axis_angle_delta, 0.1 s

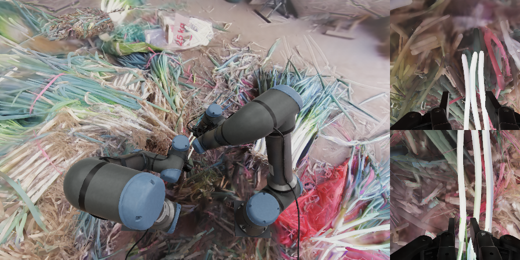R 463 1 156, 4 25 -97, 37 89 25, 20. L 242 98 193, 3 9 -100, 40 91 10, 44. Camera -196 -19 1244, 55 4 -83, 5 -100 -1

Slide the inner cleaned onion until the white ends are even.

right position: 0.0 -0.1 0.3; rotation: 0.76 0.64 0.10 0.1; gripper: 2.0
left position: 0.0 0.0 0.1; rotation: 0.02 -0.99 0.12 0.1; gripper: 4.4
